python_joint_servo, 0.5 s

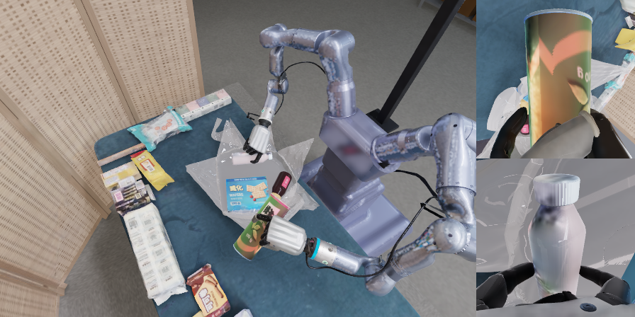R joints 16 -77 -1 -90 -110 58 -43, 289 -239 45, 25 -10 -96, 40 92 0, 48, tips -16 95 120, -36 136 139, -36 84 91, -54 79 83, -68 78 71. L joints -49 -81 -3 -63 103 74 -16, 451 110 203, 0 -68 -73, 53 -62 58, 68, tips 19 87 129, 32 145 143, 30 73 86, 44 80 72, 60 82 59. Camera 666 343 1007, -27 -51 -82, -88 48 0
right.servo_j([0.285, -1.341, -0.009, -1.579, -1.920, 1.012, -0.750])
right.gripper.move(0.048)
right.move_thumb(-0.016, 0.095, 0.120)
right.move_index(-0.036, 0.136, 0.139)
right.move_middle(-0.036, 0.084, 0.091)
right.move_ring(-0.054, 0.079, 0.083)
right.move_little(-0.068, 0.078, 0.071)
left.servo_j([-0.854, -1.411, -0.060, -1.106, 1.802, 1.288, -0.272])
left.gripper.move(0.068)
left.move_thumb(0.019, 0.087, 0.129)
left.move_index(0.032, 0.145, 0.143)
left.move_middle(0.030, 0.073, 0.086)
left.move_ring(0.044, 0.080, 0.072)
left.move_little(0.060, 0.082, 0.059)

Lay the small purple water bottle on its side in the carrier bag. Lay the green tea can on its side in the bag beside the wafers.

right.servo_j([0.284, -1.343, -0.012, -1.577, -1.915, 1.006, -0.751])
right.gripper.move(0.005)
right.move_thumb(-0.016, 0.095, 0.121)
left.gripper.move(0.023)
